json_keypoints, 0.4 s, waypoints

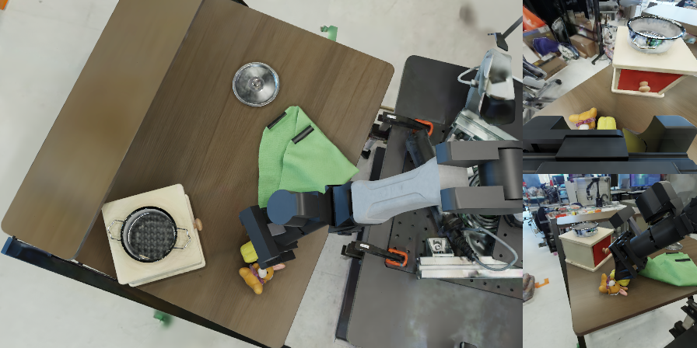R 455 196 33, 60 50 -62, 64 -77 0, 54. Camera 417 316 1199, 6 -22 -97, -96 -28 1
{"arm": {"points": [382.4, 135.9, 108.0, 431.2, 224.2, 33.2, 478.2, 167.4, 33.3]}}

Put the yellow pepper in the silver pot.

{"arm": {"points": [380.9, 137.2, 98.1, 427.5, 226.1, 22.3, 476.0, 168.2, 21.8]}}
